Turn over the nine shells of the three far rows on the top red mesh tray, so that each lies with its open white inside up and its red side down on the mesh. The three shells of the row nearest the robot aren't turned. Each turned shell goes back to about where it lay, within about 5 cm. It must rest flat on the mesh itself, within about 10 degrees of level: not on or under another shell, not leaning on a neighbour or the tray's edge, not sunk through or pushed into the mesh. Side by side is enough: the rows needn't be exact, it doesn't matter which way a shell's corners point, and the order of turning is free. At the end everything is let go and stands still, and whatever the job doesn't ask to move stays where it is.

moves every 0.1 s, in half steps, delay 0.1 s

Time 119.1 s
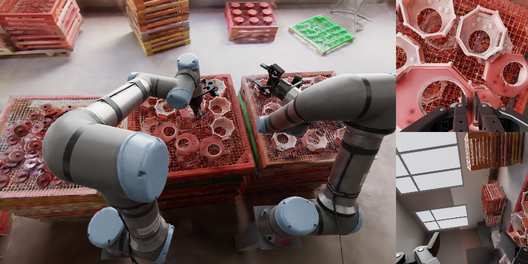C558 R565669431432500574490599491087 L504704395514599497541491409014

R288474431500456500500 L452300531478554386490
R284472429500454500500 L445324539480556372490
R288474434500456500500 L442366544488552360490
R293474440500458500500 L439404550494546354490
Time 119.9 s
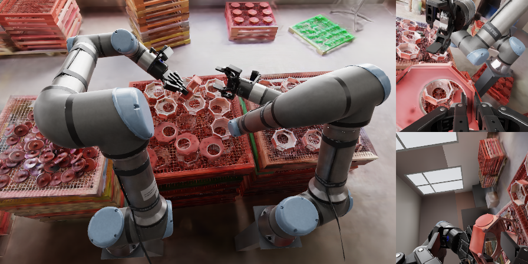C558 R516664417412501547494599488087 L493673402581546463476468408014

R419494496500490500500 L466506542504508397490
R445498500500494500500 L474506533502502419490
R468500503 L482506525501500446490
R482500502 L489504515502498469490
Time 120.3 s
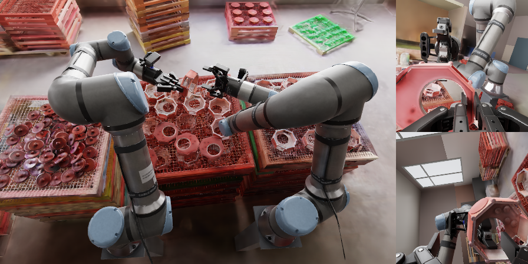C558 R505663416409500542494599488087 L489673406590509458460482410014

R492500500 L495502509501498484490
R494500500 L497502503501500493490
hold
hold
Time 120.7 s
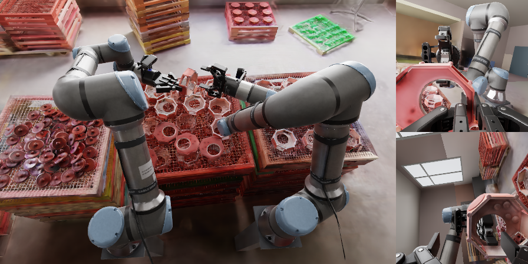C558 R504663416409500541495599488087 L488673408591500459459487410014

hold
hold
hold
hold
R487502505500500500460
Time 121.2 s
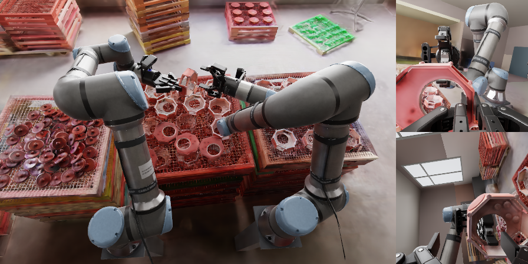C558 R503663416409500541495599488087 L487673408591500459459487410014

R475504509499500499460
R454504517499502499460
R436504525
R439504525500502497460
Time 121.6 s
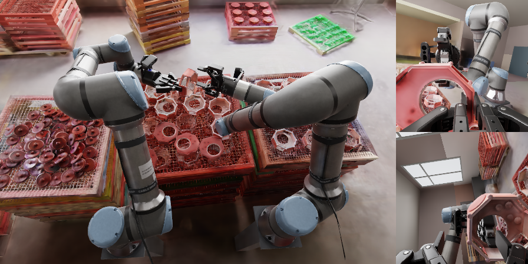C558 R501663417409501541495599487069 L487673408591500459459487410014

R444502522500502497460
R461502515500500500460
R476502511500500500460
R487500505500500500460
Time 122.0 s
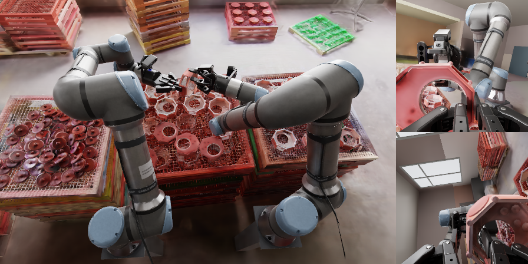C558 R494663420409501542496599487039 L488673408591500459459487410014

R494500503500500500473
R497500500500500500487
R500500500500500500492
R500500500500500500495
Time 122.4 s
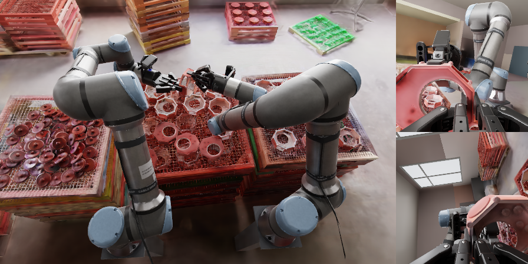C558 R493663420409501542496599488005 L488673408591500459459487410014

R500502500500500500495
R500502500500500500495
L500500500499500499520
L500500500499500499520
L492500506500500500520
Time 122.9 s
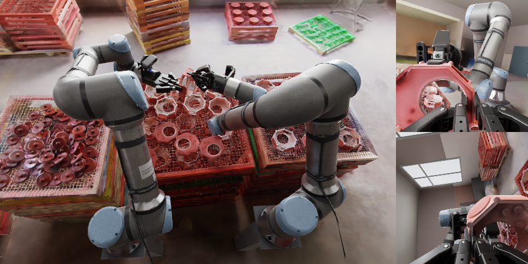C558 R493663420409501542495599488005 L488673408591500459459487410014

L483500509500500500520
L464502518500500500511
L444502525
R499498499498500493495 L411502534500494500500
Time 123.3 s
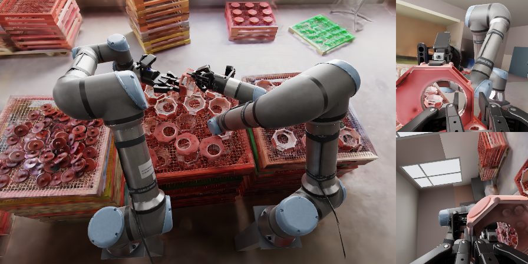C558 R493664420409501542496599488004 L486673409591500459459487410034

R497500497497500489495 L383502544500488500500
R490502493493500469495 L333502549500476500500
R485502489491500454495 L294502551500464500500
R478524482486498430495 L251502544500454500500
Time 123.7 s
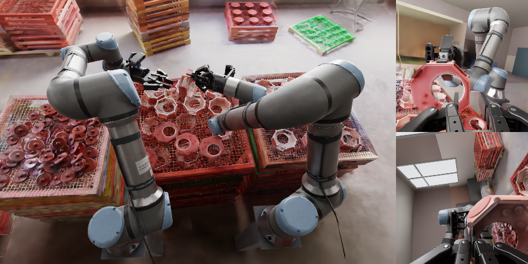C558 R492664420410507542501599486004 L472673413593499463464487408034

R474546475481496409495 L220502536500446500500
R471586470476492390495 L203502518501442501500
R472618463473488376495 L196502503501442501500
R476654456469482369495 L231502489501448501500
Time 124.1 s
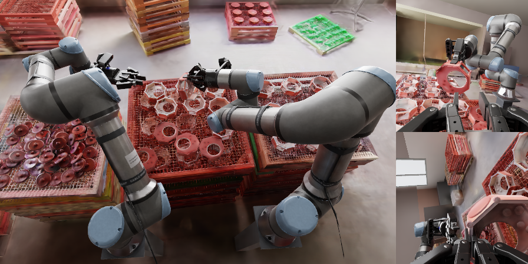C558 R488670419417540540534591478004 L440673418599499484484487402034

R480682451464478363495 L264502480501454501500
R487702447461474363495 L332502480500468500500
R495712444459472363495 L386502484500478500500
R502706448461472378495 L433502490500488500500
